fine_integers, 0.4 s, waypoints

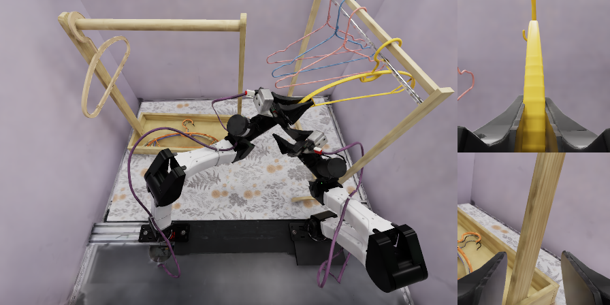R 283 -145 305, 64 66 39, 64 -74 22, 39. L 274 -187 454, 18 -76 63, -97 -23 0, 12. Camera -128 24 850, 52 2 -86, 0 -100 -2
28251,-14500,30468,-13115,-7539,-21963,3894,27430,-18738,45417,7915,-6284,16647,1179

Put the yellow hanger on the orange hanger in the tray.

28251,-14500,30469,-13158,-7442,-21989,3888,27056,-17793,46961,8577,-6792,16386,0
